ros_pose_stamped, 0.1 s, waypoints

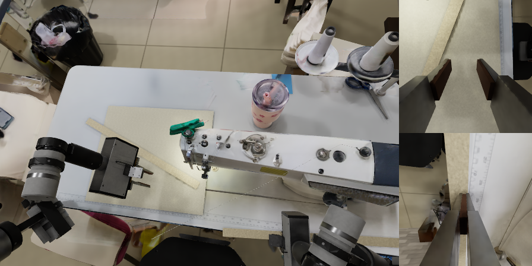R 295 -286 17, 12 0 -99, 99 10 12, 0. L 392 126 70, -6 -40 -91, -100 2 5, 33. Camera 328 -140 781, 30 17 -94, 14 -98 -13
right_pose: {position: {x: 0.2946, y: -0.2860, z: 0.0174}, orientation: {x: 0.668, y: 0.742, z: 0.042, w: 0.043}}
right_gripper: {position: 0.0000}
left_pose: {position: {x: 0.3923, y: 0.1261, z: 0.0703}, orientation: {x: 0.687, y: -0.696, z: 0.126, w: 0.166}}
left_gripper: {position: 0.0325}

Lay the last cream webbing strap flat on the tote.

right_pose: {position: {x: 0.3053, y: -0.2669, z: 0.0141}, orientation: {x: 0.668, y: 0.741, z: 0.048, w: 0.046}}
left_pose: {position: {x: 0.3923, y: 0.1259, z: 0.0704}, orientation: {x: 0.687, y: -0.696, z: 0.126, w: 0.166}}
left_gripper: {position: 0.0331}
